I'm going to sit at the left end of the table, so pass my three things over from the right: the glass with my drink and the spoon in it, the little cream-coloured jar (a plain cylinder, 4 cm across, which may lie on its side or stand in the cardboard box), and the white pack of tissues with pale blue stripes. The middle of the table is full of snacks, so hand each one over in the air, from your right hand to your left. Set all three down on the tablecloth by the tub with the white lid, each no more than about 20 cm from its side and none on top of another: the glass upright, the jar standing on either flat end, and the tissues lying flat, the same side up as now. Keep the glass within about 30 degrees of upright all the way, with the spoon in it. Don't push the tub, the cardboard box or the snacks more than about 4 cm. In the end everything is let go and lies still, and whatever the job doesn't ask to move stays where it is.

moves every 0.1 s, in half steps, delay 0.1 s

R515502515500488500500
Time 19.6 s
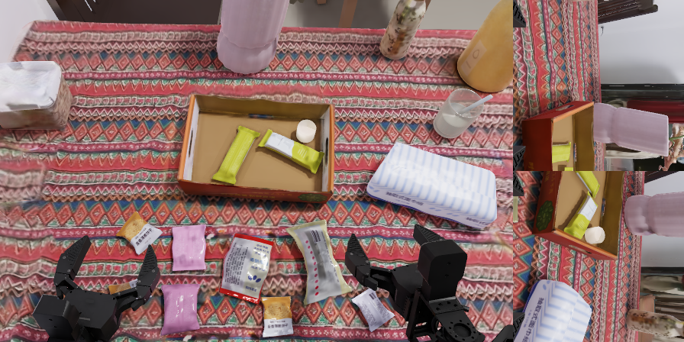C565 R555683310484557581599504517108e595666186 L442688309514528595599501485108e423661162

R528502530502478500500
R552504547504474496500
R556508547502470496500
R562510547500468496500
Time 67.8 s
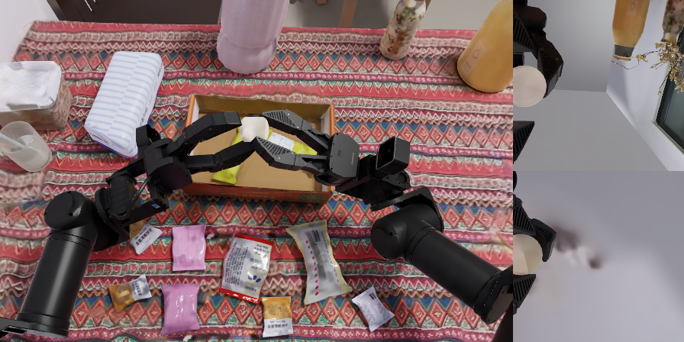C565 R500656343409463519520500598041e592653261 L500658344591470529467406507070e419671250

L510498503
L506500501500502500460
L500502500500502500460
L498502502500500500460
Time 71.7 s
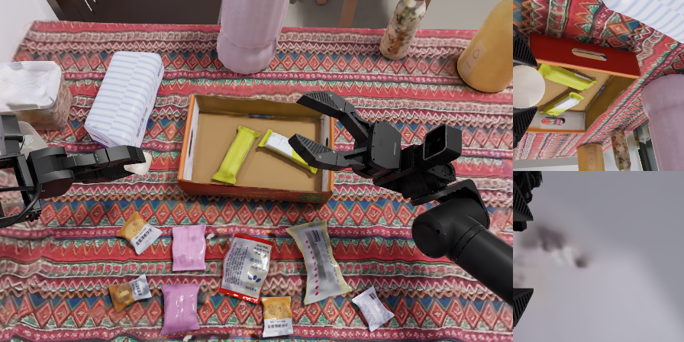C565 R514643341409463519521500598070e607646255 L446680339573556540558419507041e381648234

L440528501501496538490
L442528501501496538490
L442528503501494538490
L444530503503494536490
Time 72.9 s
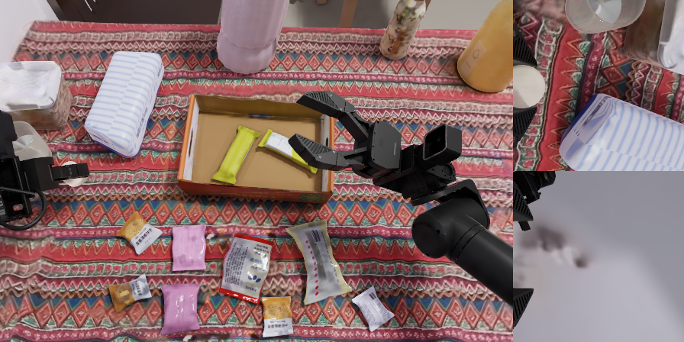C565 R514643341409462519521500598070e607646255 L408701342503589545598488516041e377641235

L492526505501500510490
L487532507501500510490
L492536501499500508490
L494530499499500506490
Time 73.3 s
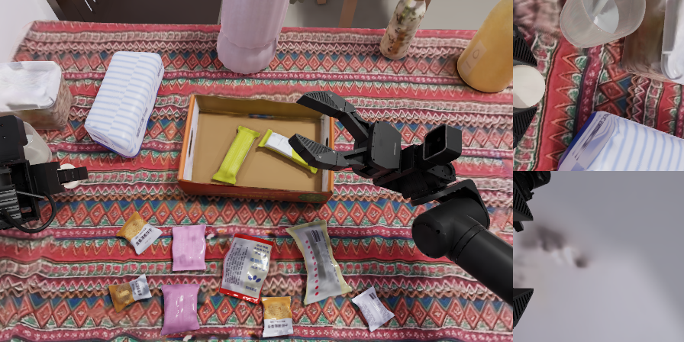C565 R514643341409462519521500598070e607646255 L405707343494589546599497517041e378643236

L498524500
L502524498
L502522498
L502520498
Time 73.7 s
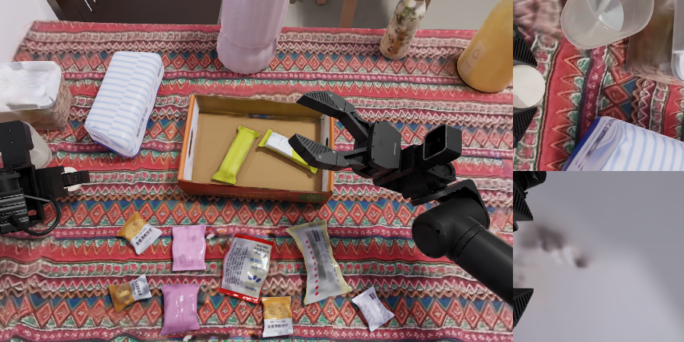C565 R514643341409462519521500598070e607646255 L404711344493588546599499517041e379645236

L502520498
L502520498
L502518498
L502512498
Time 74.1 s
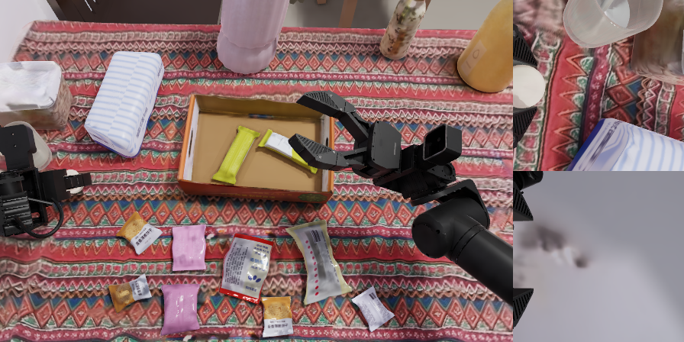C565 R514643341409462519521500598070e607646255 L404714344493588546599499517041e379646236

L502510498
L502510496
L502508496
L502508496
L502508496
L502508496
L502508496
L502508496498500502529
L502508496498500502529
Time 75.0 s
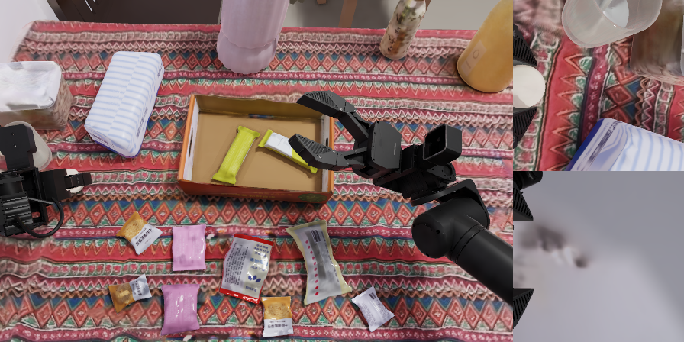C565 R514643341409462519521500598070e607646255 L404714344492588546599499517042e380646236

L502508496500500500526
L500500500502498500512
hold
hold
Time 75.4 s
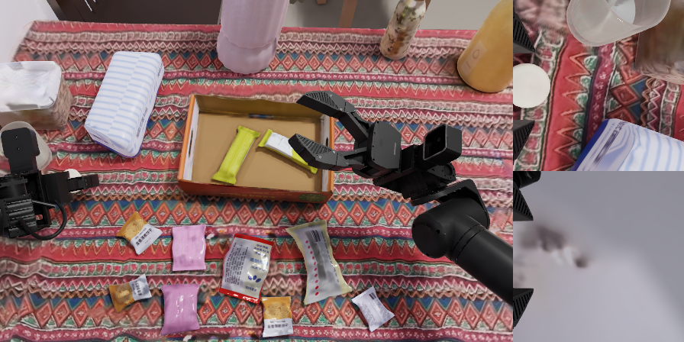C565 R514643341409462519521500598070e607646255 L404715343492589546598500518069e380647236

hold
hold
L500474498
L501448494
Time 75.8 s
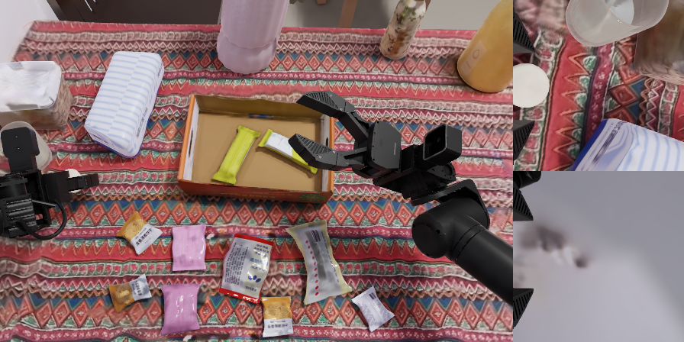C565 R514643341409462519521500598070e607646255 L404714343492589546598500518069e380646236

L499424494
L499412494
L498418496
L498428498
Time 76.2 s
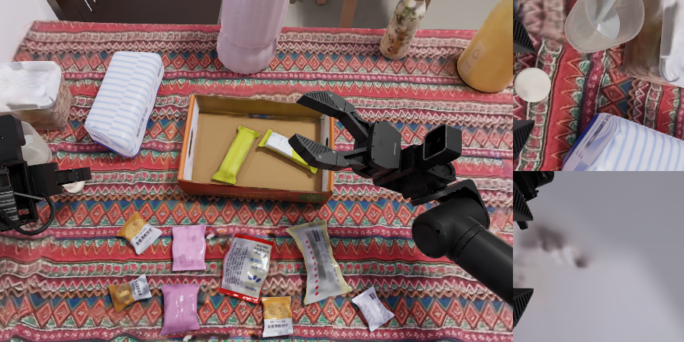C565 R514643341409462519521500598070e607646255 L405700341492589545598500518069e377641235

L500460500
L498484504
hold
hold
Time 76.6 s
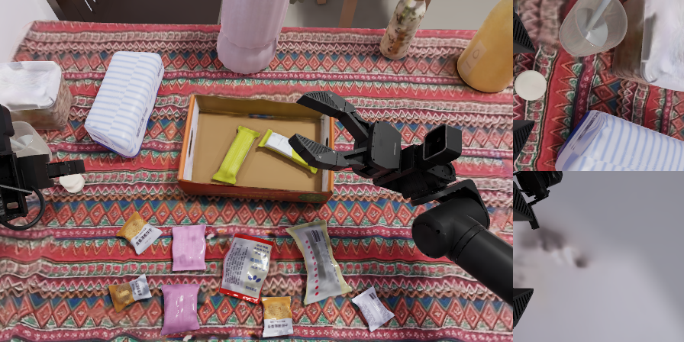C565 R514643341409462519521500598070e607646255 L405693341492588546598500518069e376639235

hold
hold
hold
hold
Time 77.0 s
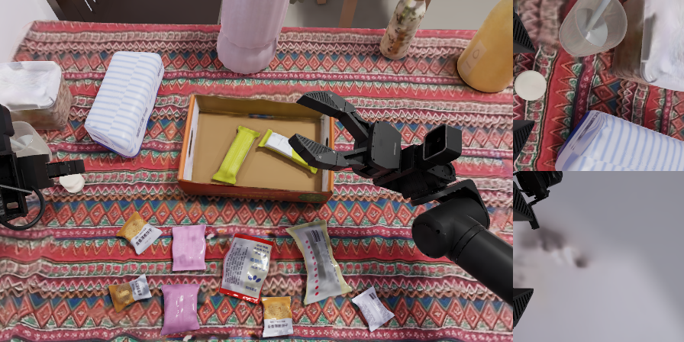C565 R514643341409462519521500598070e607646255 L405693341492588546598500518069e376639235

hold
hold
hold
hold
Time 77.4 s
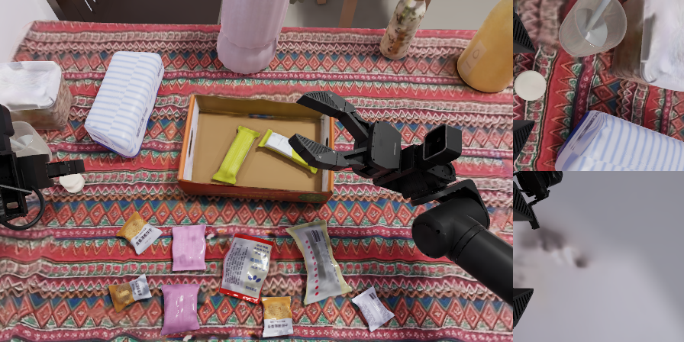C565 R514643341409462519521500598070e607646255 L405693341492588546598500518069e376639235

hold
hold
hold
hold
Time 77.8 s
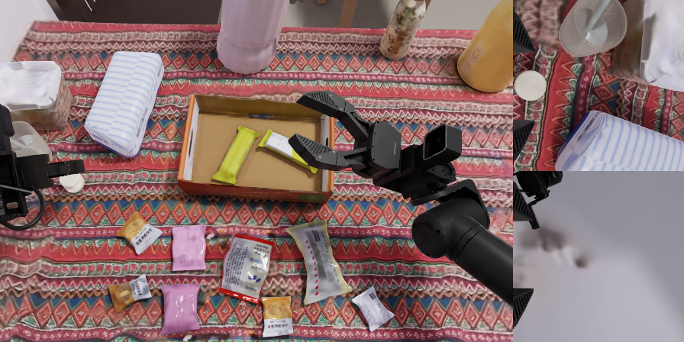C565 R514643341409462519521500598070e607646255 L405693341492588546598500518069e376639235

done
